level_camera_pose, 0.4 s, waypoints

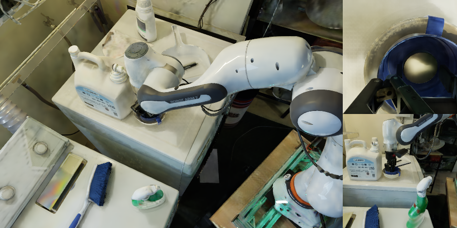R -91 805 432, 2 100 -3, -73 0 -68, 57. Camera 969, 0 89 46, 100 0 0
R477701358502600497427500432057

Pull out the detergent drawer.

R481682357502600495425498434057
